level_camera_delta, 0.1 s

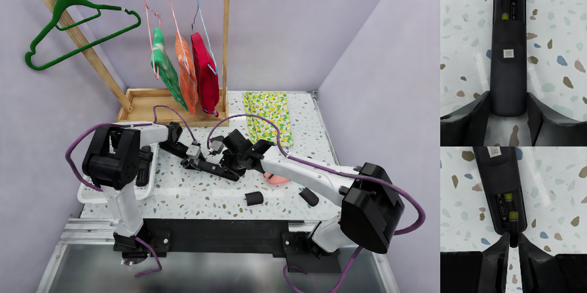R 63 641 232, -31 92 22, 46 -5 89, 10. L -80 683 274, 85 44 -28, -30 -2 -95, 46. Camera 703, 0 88 47, 100 0 0

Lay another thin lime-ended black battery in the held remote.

R483500497498487503490 L500500500500500500454
